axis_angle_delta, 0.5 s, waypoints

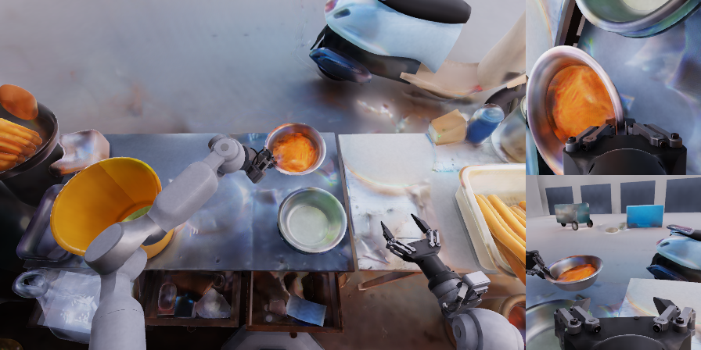R 419 -339 274, 93 24 -28, 24 -97 -2, 90. L 684 -10 143, 40 -45 -80, -43 67 -60, 12. Camera 153 1 974, 50 4 -86, 1 -100 -3

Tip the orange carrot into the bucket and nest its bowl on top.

left position: -2.5 11.7 5.9; rotation: -0.05 -0.89 -0.44 18.6; gripper: 0.0
